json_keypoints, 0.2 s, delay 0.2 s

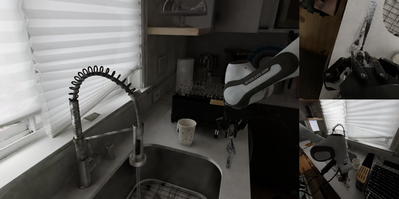R 335 -344 81, -4 -14 -99, 92 39 -9, 32. Camera 321 529 557, 41 -84 -36, -90 -44 0
{"arm": {"points": [340.1, -327.5, 199.6, 311.4, -354.7, 83.4, 359.2, -334.3, 78.5]}}

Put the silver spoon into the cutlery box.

{"arm": {"points": [400.0, -298.8, 284.4, 422.0, -337.9, 172.6, 436.5, -323.8, 172.3]}}
